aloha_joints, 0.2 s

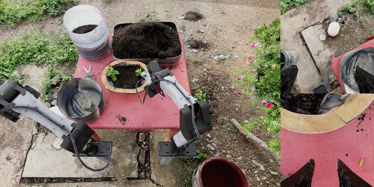R joints 23 88 66 -53 -3 -11, 297 -96 121, 23 15 -96, 56 -83 1, 39. L joints 61 73 95 -82 0 -1, 127 466 312, 24 44 -87, 88 -48 0, 94. Camera -164 -36 962, 47 1 -88, 0 -100 -1
[1.062, 1.271, 1.652, -1.428, -0.002, -0.013, 1.00, 0.401, 1.530, 1.160, -0.919, -0.047, -0.195, 0.42]

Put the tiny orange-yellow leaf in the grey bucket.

[1.062, 1.271, 1.652, -1.428, -0.002, -0.013, 1.00, 0.137, 1.500, 1.046, -0.830, -0.091, -0.404, 0.38]
